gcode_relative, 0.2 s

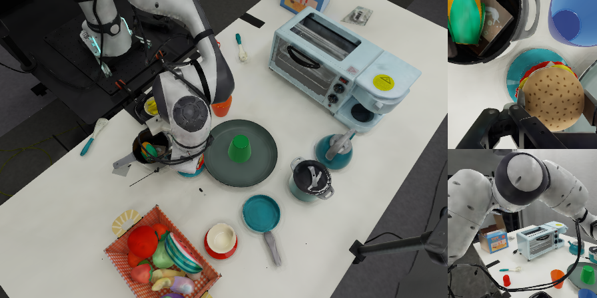R 602 -174 81, -21 8 -97, 27 96 2, 62. Camera 926 -401 880, -29 35 -89, 76 66 1

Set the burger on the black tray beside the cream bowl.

G91 G1 X0.1 Y0.5 Z-0.9 A0.0 B0.0 C0.0 S22.4
